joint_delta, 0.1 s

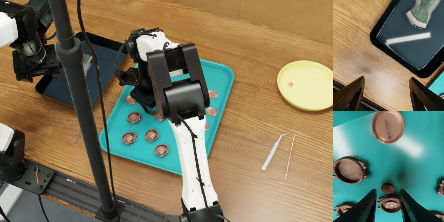R joints 40 125 92 -60 0 -36, 311 8 29, -1 -2 -100, 98 -22 -1, 27. L joints 1 69 55 -67 -7 -35, 216 268 147, 15 11 -98, 57 -82 0, 58. Camera -343 -303 999, 55 22 -81, 38 -93 0

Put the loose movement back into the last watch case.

R500506482523500501501 L500500500500500500499
